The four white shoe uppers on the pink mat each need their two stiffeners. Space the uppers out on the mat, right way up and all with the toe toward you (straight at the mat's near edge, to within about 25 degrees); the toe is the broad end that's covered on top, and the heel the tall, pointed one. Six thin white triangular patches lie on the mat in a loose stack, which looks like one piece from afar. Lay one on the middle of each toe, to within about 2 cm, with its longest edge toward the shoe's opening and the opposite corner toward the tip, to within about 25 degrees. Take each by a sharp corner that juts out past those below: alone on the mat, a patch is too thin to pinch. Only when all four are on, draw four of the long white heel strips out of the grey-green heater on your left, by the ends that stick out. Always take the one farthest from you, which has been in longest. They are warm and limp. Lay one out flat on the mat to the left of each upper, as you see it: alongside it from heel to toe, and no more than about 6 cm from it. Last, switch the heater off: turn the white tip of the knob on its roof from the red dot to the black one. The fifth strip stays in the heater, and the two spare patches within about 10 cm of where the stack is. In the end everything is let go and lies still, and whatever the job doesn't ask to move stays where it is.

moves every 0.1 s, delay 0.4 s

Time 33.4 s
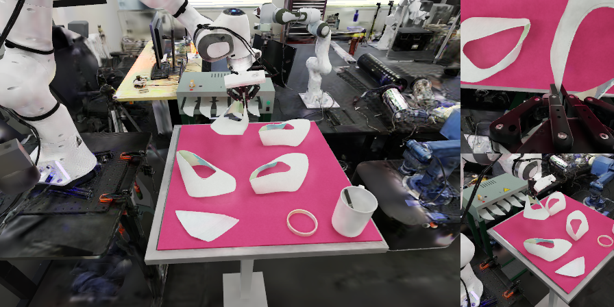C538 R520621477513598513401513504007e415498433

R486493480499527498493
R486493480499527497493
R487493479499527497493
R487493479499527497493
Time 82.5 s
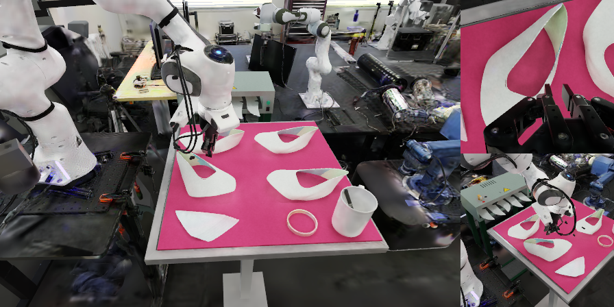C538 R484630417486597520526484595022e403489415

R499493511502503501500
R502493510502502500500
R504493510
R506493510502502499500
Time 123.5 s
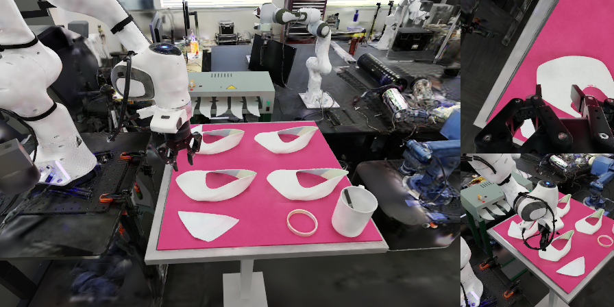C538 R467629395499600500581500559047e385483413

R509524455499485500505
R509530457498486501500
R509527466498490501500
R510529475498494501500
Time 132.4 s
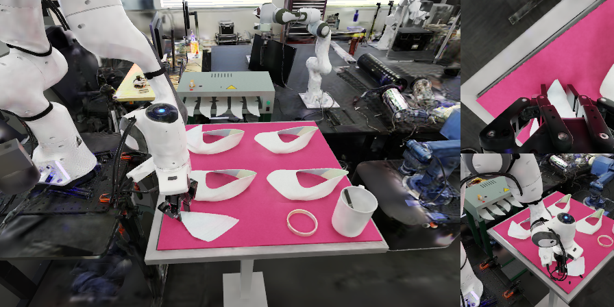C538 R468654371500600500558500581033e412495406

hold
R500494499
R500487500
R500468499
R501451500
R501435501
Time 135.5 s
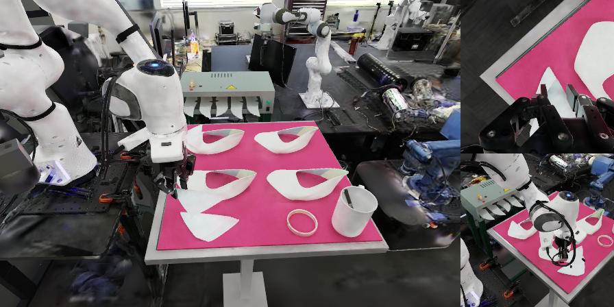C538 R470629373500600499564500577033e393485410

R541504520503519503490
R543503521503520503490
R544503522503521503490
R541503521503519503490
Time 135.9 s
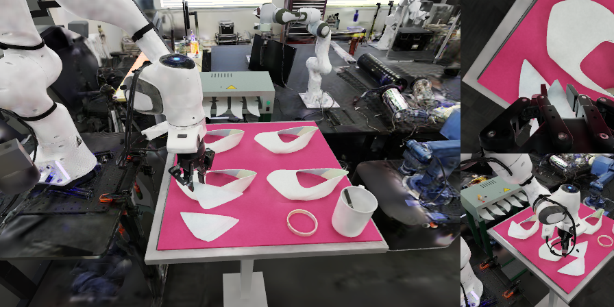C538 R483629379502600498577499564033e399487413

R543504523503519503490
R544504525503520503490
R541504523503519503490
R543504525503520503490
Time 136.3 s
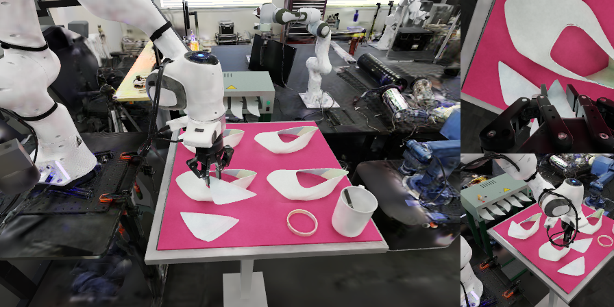C538 R494629384502600498588499548033e406491416

R544505525503521503490
R541505523503519503490
R542505524503519504490
R544505525503520504490
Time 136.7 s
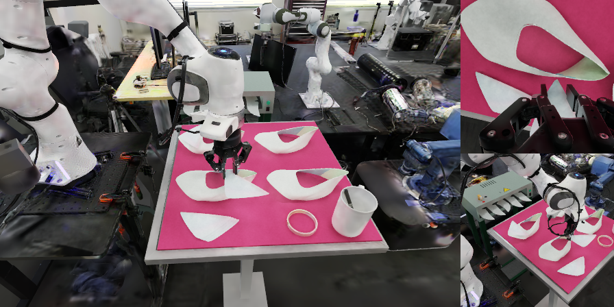C538 R506629390503600498595498531033e413495419

R541505523503519503490
R543505524503520503490
R543506524503520503490
R540505522503519503490
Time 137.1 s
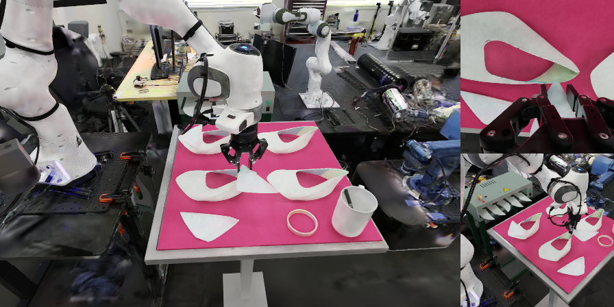C538 R518629396502600498599498511033e419500422

R542505523503519503490
R544506524503520504490
R541506523503519504490
R542509524503519503490
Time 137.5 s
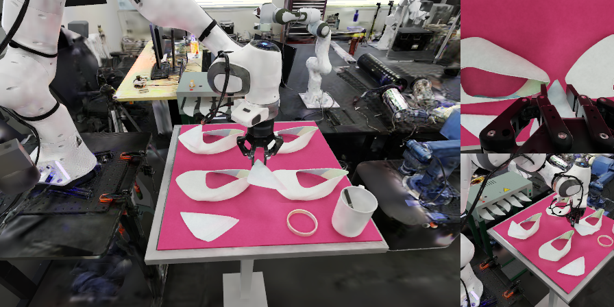C538 R529629402503600498600497492033e426506425

R543511524503519503490
R540512524503518503490
R531520519503514503490
R522526514503509503490
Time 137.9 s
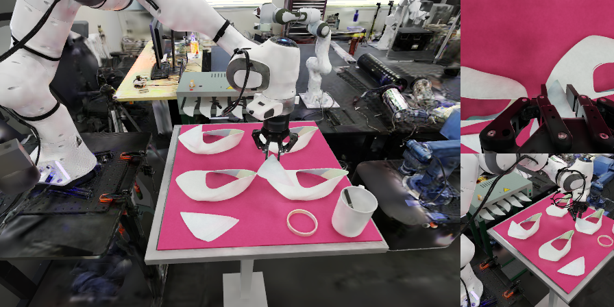C538 R541628407502600498596497473033e432514428

R513529511503506504490
R508527508503504504490
R506522508504503503490
R504517507504503503490
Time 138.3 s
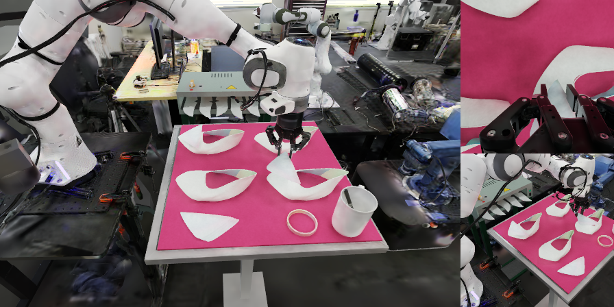C538 R551631412503600498591497459033e437523429

R504514507505503503490
R503513507505503503490
R503514507505502503490
R502515507505502503490
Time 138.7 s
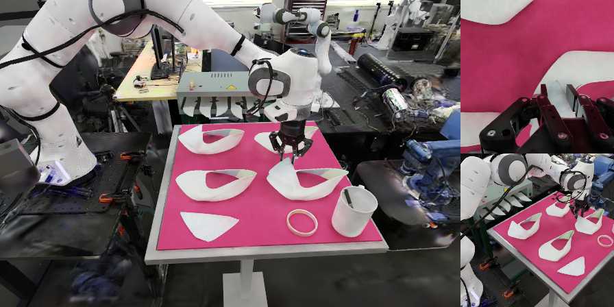C538 R553638413502600497590497457033e440529430

R501512507505502503490
R500509507505502503490
R499507507505501503490
R499505507505501503490
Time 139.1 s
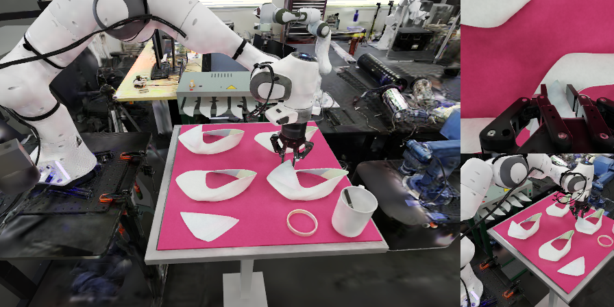C538 R554640413502600497589497455033e441531430

R498505507505501503490
R498505506505501503490
R499505505504501502490
R500504504503500501490
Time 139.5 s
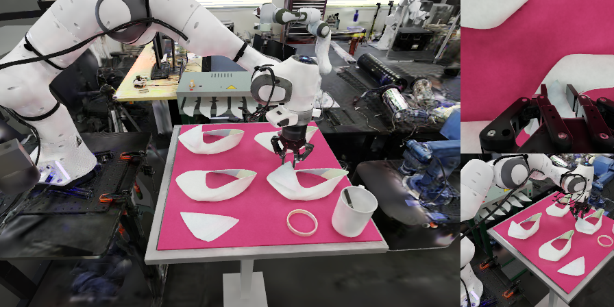C538 R554641413502600496589497455033e442533430

R500502503
R500501503
R500499502
hold
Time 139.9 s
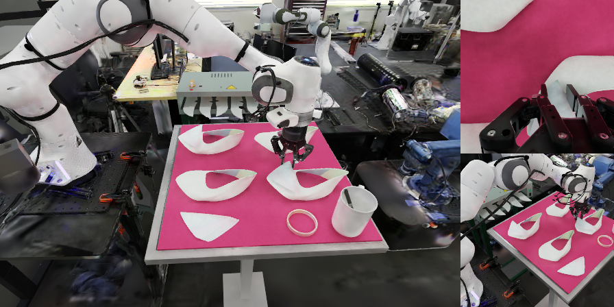C538 R554642414500600500588500453033e443534430

hold
hold
hold
hold
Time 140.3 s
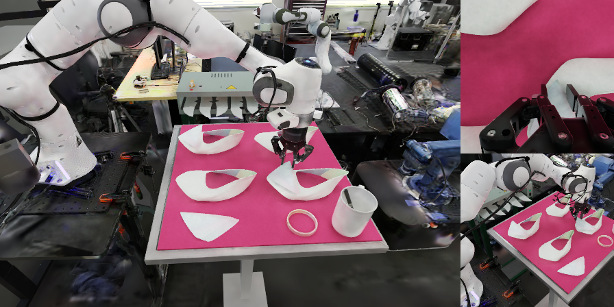C538 R554643414500600501588501453033e443534429

hold
hold
hold
hold
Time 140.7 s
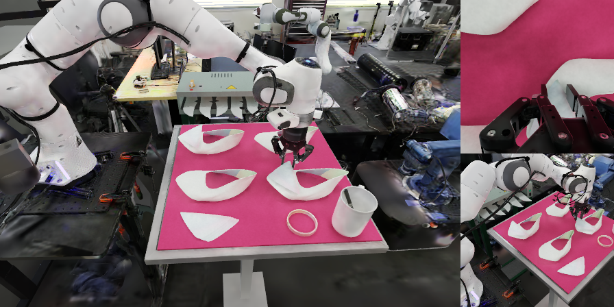C538 R554643414500600501589500454033e443534429

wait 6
R498500500500500500514
R498500500500500500514
R498500500500500500514
R499499500500500500508
hold
hold
hold
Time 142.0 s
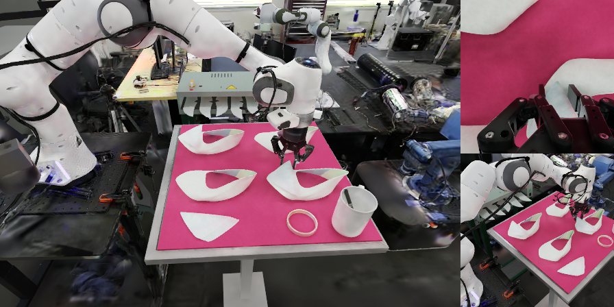C538 R554643414500600501589501454047e443534429

hold
hold
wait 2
R500487500
R500473500
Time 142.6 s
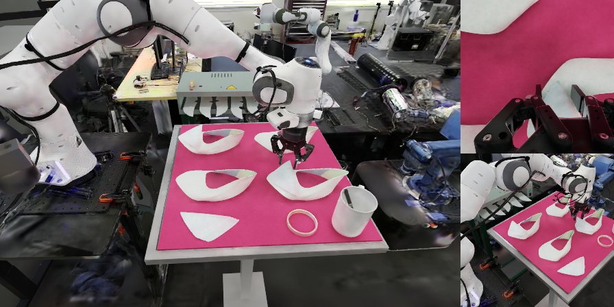C538 R554642414500600501589501454047e443534429

R491457495499496500500
R481447490499492501500
R466459482498487502500
R455474476497483502500
R455490477497484503500
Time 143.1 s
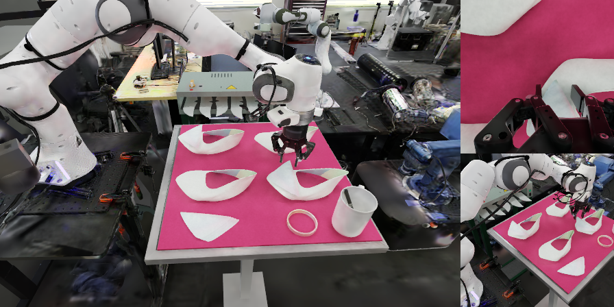C538 R555638415501600502589500455047e441530429

R454499476497483501500
R455502475496481500500
R461501478496483499500
R460499477497482499500
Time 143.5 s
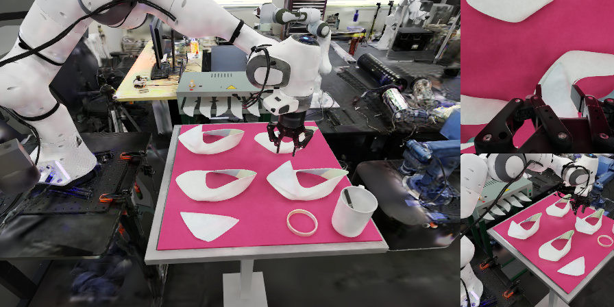C538 R546627411500600503595502468047e436520428

R460497476497481498500
R465496478497483498500
R463496476497482498500
R462495473498481498500
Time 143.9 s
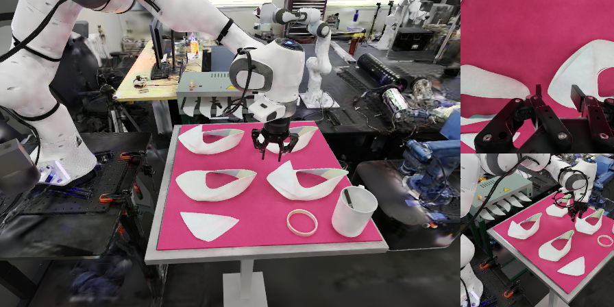C538 R535629406498600503599502483047e431512426

R467495474498483498500
R466495473498483498500
R465495472498481498500
R470495475498483497500
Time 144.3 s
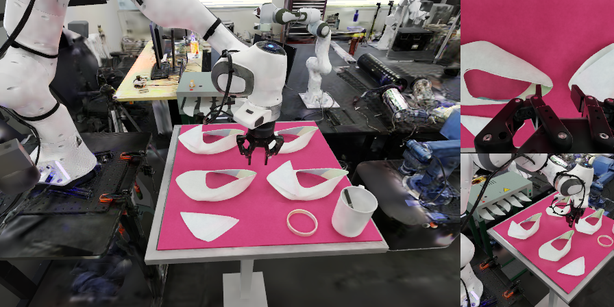C538 R523629401498600502600502504047e424504424

R468495474498483497500
R466495473498481497500
R471495476497483497500
R469494474498483497500
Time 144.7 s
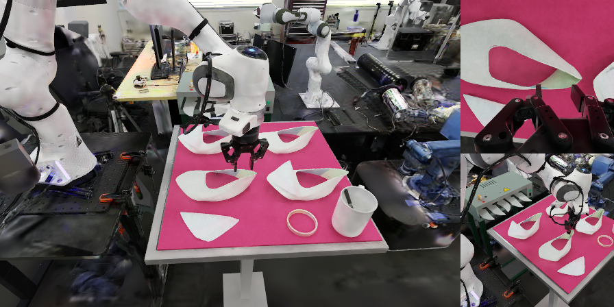C538 R511630395497600503597502522047e418498421

R468494473498482497500
R473494475498484497500
R471493473498483497500
R469493472498481497500
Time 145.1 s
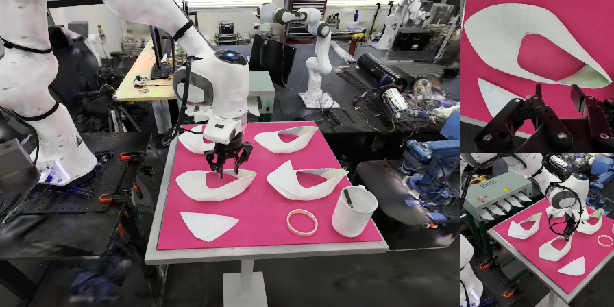C538 R500630389497600502592502539047e412494418

R474493473497483497500
R471494471497483497505
R470494470497482497505
R474494472498484497500
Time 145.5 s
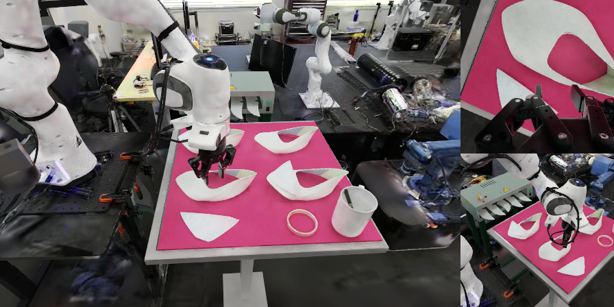C538 R489631384497600503583501555047e406490415

R475503471498485497500
R477511471497485497500
R478518471497486497500
R488513476497491498500
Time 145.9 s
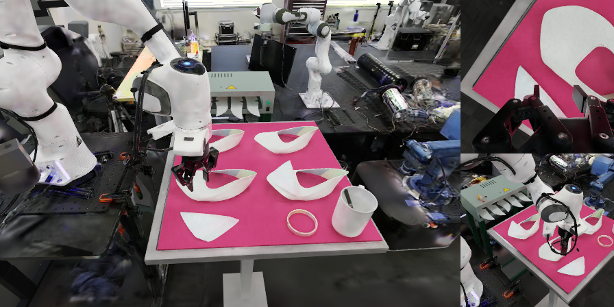C538 R478631380497600503572500570052e400488412

R498515481497495498500
R507517484498498498500
R511520485498500497500
R512521484497500498500
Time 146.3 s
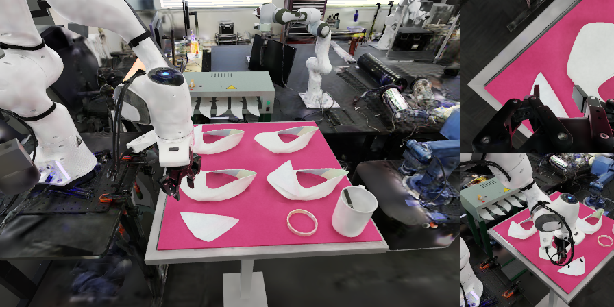C538 R468636375497600502560500580052e398487411

R512520483497501498500
R512517483497501498500
R513514483497501498500
R513513483498501498500
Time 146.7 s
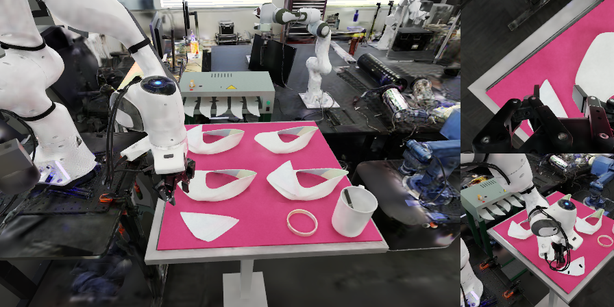C538 R466640375498600503558499581052e400488410

R513512484498501498500
R514512484498501498500
R515509483497502498500
R515506484497502498500
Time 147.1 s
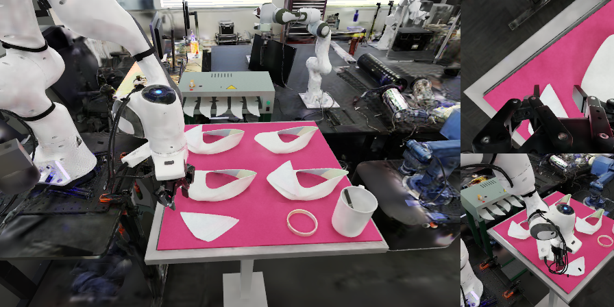C538 R466644375498600502557499582052e404490410

R516504484497502498500
R516503484498502498500
R516502484498502498500
R516502484498502498500
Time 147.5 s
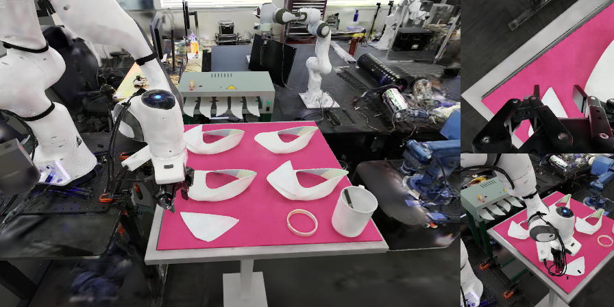C538 R465647375498600502557499582052e405491409

R514503486
R510503490
R506503495
R502502499
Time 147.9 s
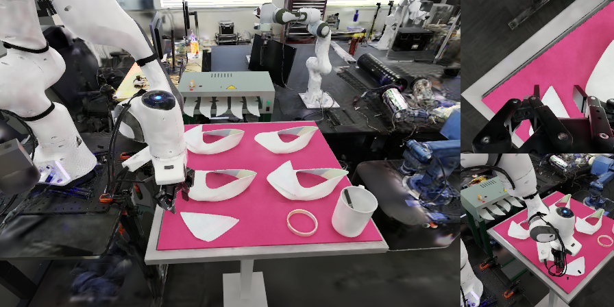C538 R467647374499600502558499581052e406491409

hold
R499499501
R499498501
R499498501
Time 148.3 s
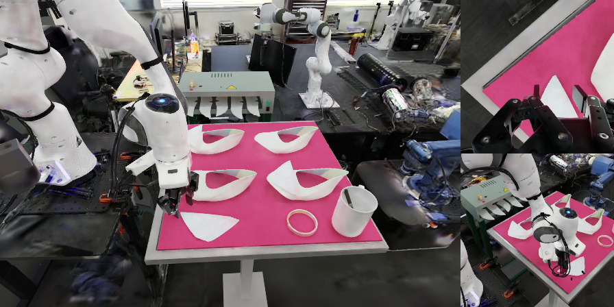C538 R469648371500600500559500581052e409493409

R499498501
R499498501
R499498501
R499498501
R499498501
R499498501
R499498501
R499498501
R499498501
R498498501
R498499501
R497499501
R498500501
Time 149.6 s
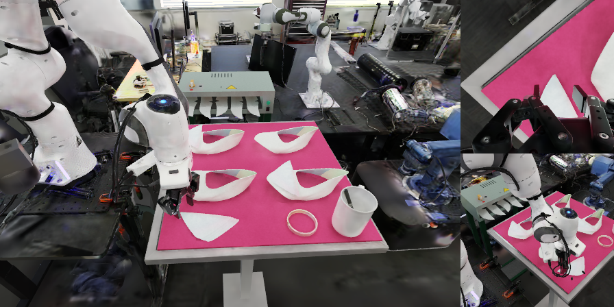C538 R470648371500600500559500581052e409493409

hold
hold
hold
hold
